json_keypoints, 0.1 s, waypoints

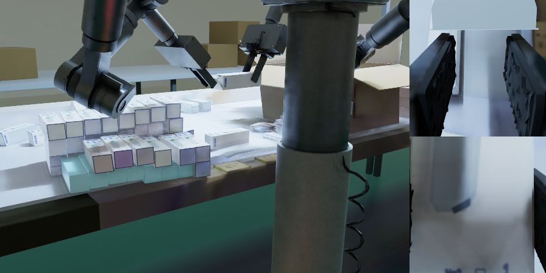R 436 -183 228, -2 46 -89, 100 2 -1, 43. L 434 -24 222, 1 -71 -70, -100 -1 0, 23. Camera -590 691 370, 80 -55 -24, -56 -83 0
{"right": {"points": [437.4, -237.9, 334.8, 404.1, -183.2, 228.5, 467.2, -181.8, 228.2]}, "left": {"points": [433.3, 61.5, 306.7, 412.6, -23.9, 222.2, 455.6, -23.7, 222.3]}}

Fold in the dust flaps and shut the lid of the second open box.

{"right": {"points": [437.6, -238.0, 334.7, 405.9, -183.5, 228.3, 465.7, -181.8, 228.2]}, "left": {"points": [433.1, 50.4, 317.7, 413.1, -34.1, 232.2, 455.9, -33.5, 232.3]}}
